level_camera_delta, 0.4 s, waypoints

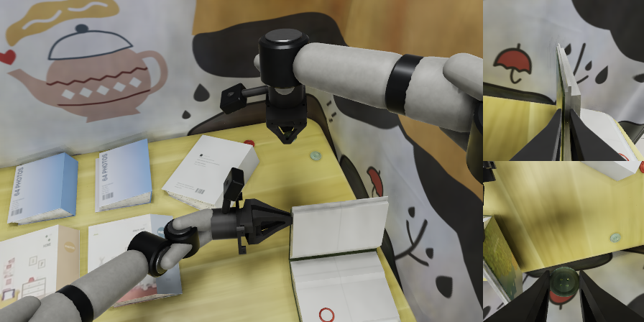R 83 567 515, 10 99 0, 6 0 100, 25. L 81 660 390, 100 -4 6, 4 -30 -95, 7. Camera 791, 0 78 62, 100 0 0

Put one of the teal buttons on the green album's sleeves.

R500500497500500500495 L500500500500500500495
